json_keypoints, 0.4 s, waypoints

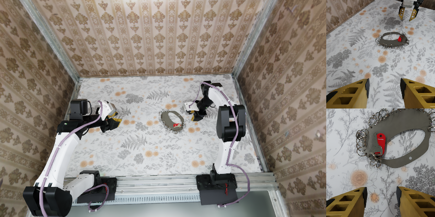R 353 -211 83, -10 46 -88, 98 19 -1, 39. L 268 176 241, 44 -71 -54, -85 -53 1, 40. Camera -148 -39 973, 53 -1 -85, -3 -100 -1
{"right": {"points": [364.8, -265.6, 188.7, 323.9, -216.3, 82.9, 382.3, -204.8, 82.5]}, "left": {"points": [215.1, 261.9, 305.9, 242.9, 160.1, 241.4, 293.7, 192.2, 240.7]}}

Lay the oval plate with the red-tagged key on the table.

{"right": {"points": [356.3, -266.7, 203.4, 314.1, -217.9, 97.9, 372.6, -206.2, 96.9]}, "left": {"points": [215.2, 261.9, 306.0, 242.9, 160.1, 241.4, 293.7, 192.1, 240.7]}}
